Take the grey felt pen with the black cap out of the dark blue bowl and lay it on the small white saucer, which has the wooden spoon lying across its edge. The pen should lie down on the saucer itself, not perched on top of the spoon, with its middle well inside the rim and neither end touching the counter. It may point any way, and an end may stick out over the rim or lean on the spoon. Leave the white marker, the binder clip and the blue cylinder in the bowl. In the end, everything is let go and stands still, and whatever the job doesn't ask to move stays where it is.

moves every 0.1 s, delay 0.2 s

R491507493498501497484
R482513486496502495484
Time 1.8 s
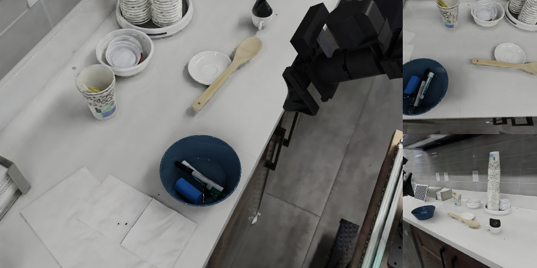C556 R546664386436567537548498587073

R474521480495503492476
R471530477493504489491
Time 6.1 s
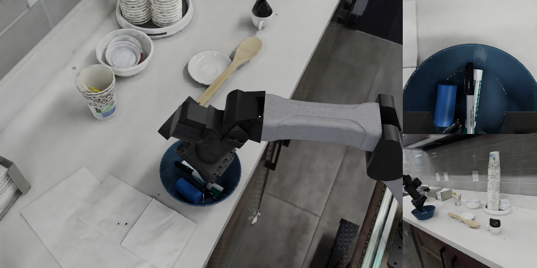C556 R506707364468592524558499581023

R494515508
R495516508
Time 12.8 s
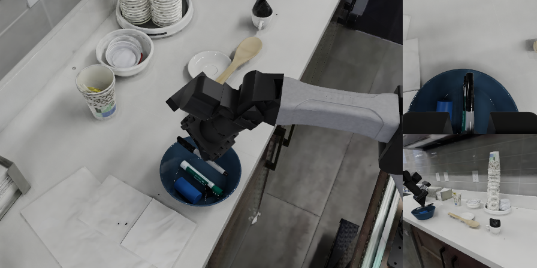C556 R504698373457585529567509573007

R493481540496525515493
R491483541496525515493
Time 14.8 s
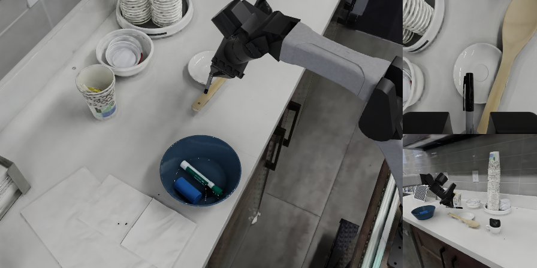C556 R509698431471577557583550476007

R500498513501505504493
R501499514501505504493
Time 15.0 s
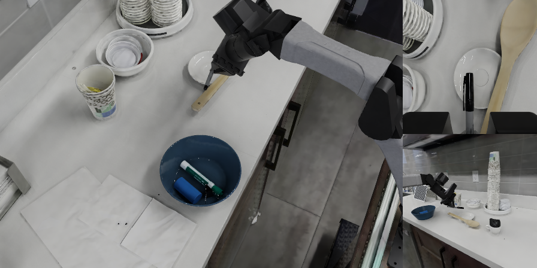C556 R509698432471576558581551473007

R502499515501505504493
R502499516501506504493
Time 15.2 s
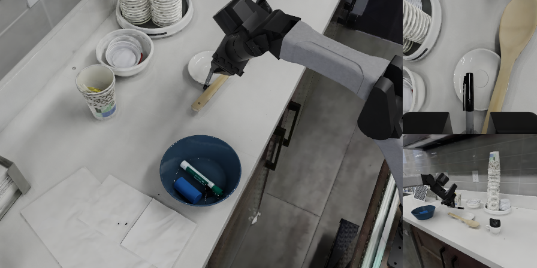C556 R509698433472576559580552471007

R501500514501505504493
R500500511501504503493
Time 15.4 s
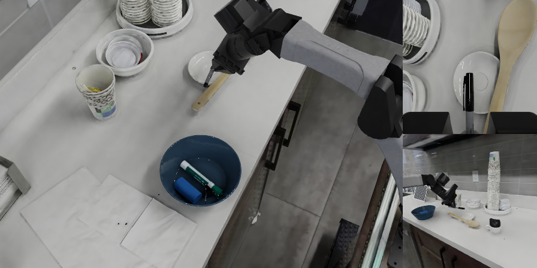C556 R510698435472576559579553470007

R498498508501502503493
R498497506501502503493
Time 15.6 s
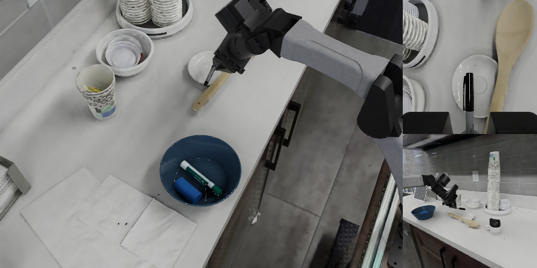C556 R510699436473576559578553468007

R498497506501501503493
R498496506501501503493
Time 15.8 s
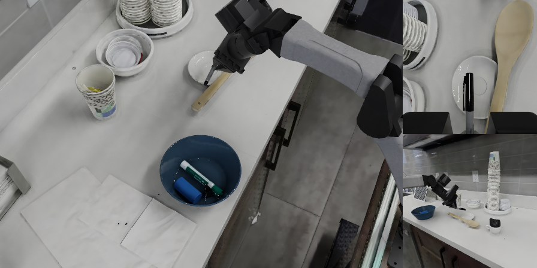C556 R510699436473576559578553467007

R499497505
R499498504
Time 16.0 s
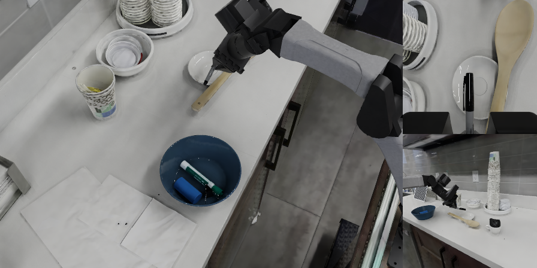C556 R510699437473576560577554467007

hold
hold
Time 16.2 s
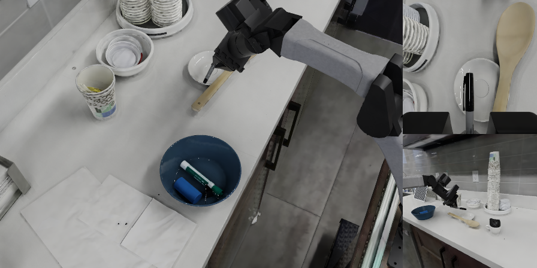C556 R510698438473575561577555467007

R499500498
hold
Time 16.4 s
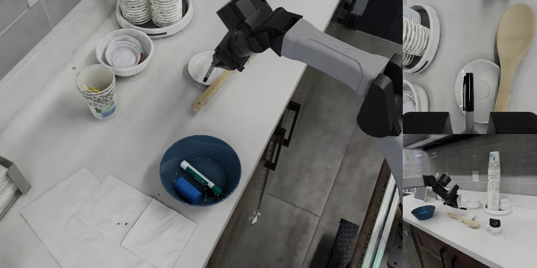C556 R510698438473575561576555467007

hold
hold
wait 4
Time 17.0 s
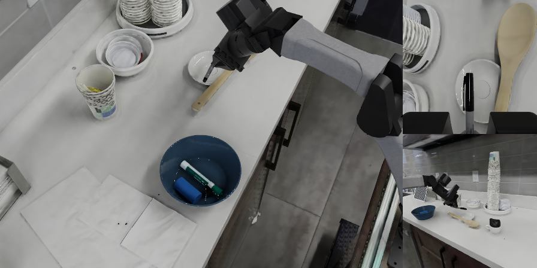C556 R510698438472575561576555467007

R497508511
R494516523
R493520528
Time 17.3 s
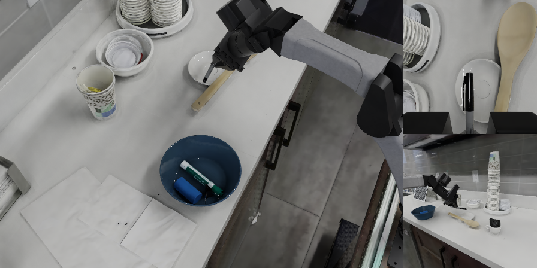C556 R510698438472575560576556467007

R496526527
R498524520
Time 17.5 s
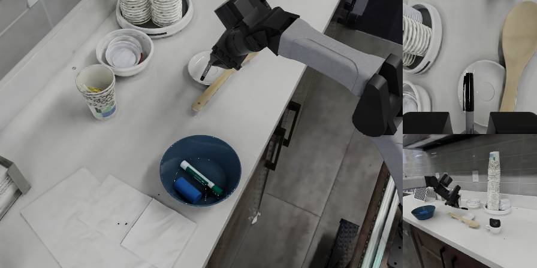C556 R508700441471574561575557466007

R496518515
R494511513
